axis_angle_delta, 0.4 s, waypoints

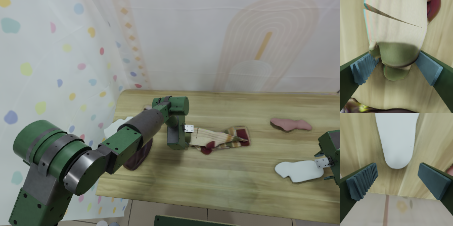R 407 -403 68, 2 -12 -99, 98 21 0, 71. L 493 76 26, 3 -23 -97, -100 -8 -1, 66. Camera 221 16 817, 42 15 -89, 11 -99 -12

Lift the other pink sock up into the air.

right position: 0.0 0.0 0.0; gripper: 7.0
left position: -0.1 0.1 -0.1; rotation: -0.87 0.50 -0.03 0.1; gripper: 8.6
